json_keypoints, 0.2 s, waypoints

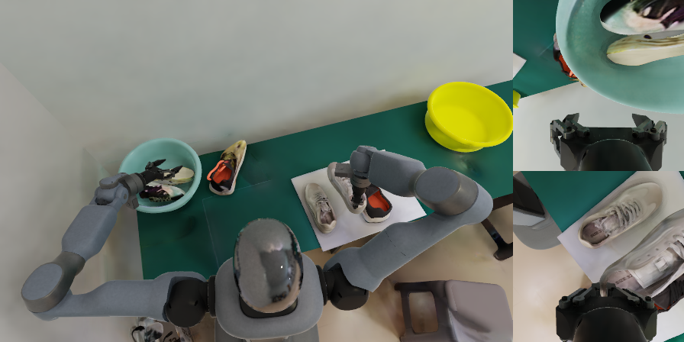R 309 -393 189, -18 -12 -98, 91 -39 -12, 11. L 556 328 237, 66 -57 -49, 53 81 -23, 93. Camera -89 23 1331, 46 -3 -89, -9 -100 -2
{"right": {"points": [330.4, -378.5, 306.5, 294.7, -387.1, 191.2, 323.2, -399.2, 187.5]}, "left": {"points": [477.5, 396.2, 296.1, 586.5, 374.0, 223.6, 526.2, 281.7, 249.9]}}

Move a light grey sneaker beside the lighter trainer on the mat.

{"right": {"points": [332.7, -377.7, 245.6, 301.1, -387.7, 129.8, 319.3, -395.6, 127.2]}, "left": {"points": [477.3, 395.9, 295.8, 586.3, 373.8, 223.4, 526.1, 281.5, 249.7]}}
